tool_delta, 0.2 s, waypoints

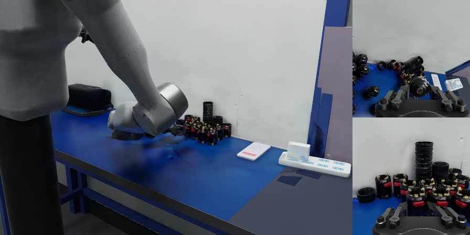R 48 452 1248, 72 31 62, 65 0 -76, 34. L -164 188 1272, 83 56 2, 46 -66 -60, 38. Camera 475, 0 31 95, 100 0 0

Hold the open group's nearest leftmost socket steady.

R513501481499501500486 L501500500500500500489
